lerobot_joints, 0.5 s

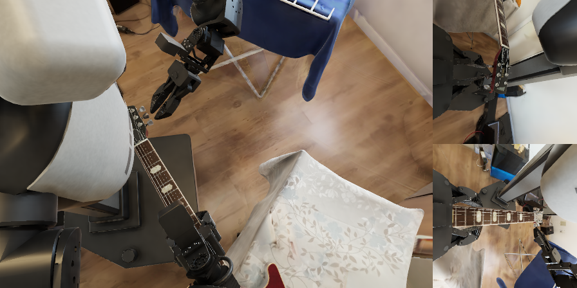R joints 8 -96 18 -147 -19 16 52, 176 -176 28, -21 45 -87, 90 44 1, 51. L joints 99 126 47 -94 7 -57 -43, 109 146 -39, -70 -50 -51, -41 87 -29, 24. Camera 241 -220 749, 4 30 -95, 99 -13 0
{"right_j1.pos": 8.5, "right_j2.pos": -96.2, "right_j3.pos": 18.4, "right_j4.pos": -147.4, "right_j5.pos": -18.6, "right_j6.pos": 15.9, "right_j7.pos": 52.2, "right_grip.pos": 55, "left_j1.pos": 99.0, "left_j2.pos": 125.6, "left_j3.pos": 47.1, "left_j4.pos": -94.3, "left_j5.pos": 6.9, "left_j6.pos": -57.1, "left_j7.pos": -42.7, "left_grip.pos": 26}

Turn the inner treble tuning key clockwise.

{"right_j1.pos": 8.5, "right_j2.pos": -96.2, "right_j3.pos": 18.4, "right_j4.pos": -147.4, "right_j5.pos": -18.6, "right_j6.pos": 15.9, "right_j7.pos": 52.2, "right_grip.pos": 11, "left_j1.pos": 93.8, "left_j2.pos": 128.7, "left_j3.pos": 42.0, "left_j4.pos": -99.2, "left_j5.pos": 17.6, "left_j6.pos": -46.0, "left_j7.pos": -52.2, "left_grip.pos": 26}
